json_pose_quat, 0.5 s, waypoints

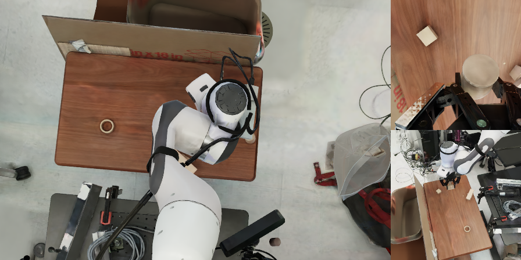R 590 -111 103, 0 14 -99, -100 0 0, 48. Camera 420 -106 1411, 10 1 -99, 13 -99 0
{"arm": {"position": [0.590, -0.111, 0.103], "rotation": [0.048, -0.705, 0.706, 0.050], "gripper": 0.048}}

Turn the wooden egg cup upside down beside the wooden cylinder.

{"arm": {"position": [0.527, -0.184, 0.120], "rotation": [-0.164, -0.688, 0.687, -0.164], "gripper": 0.008}}
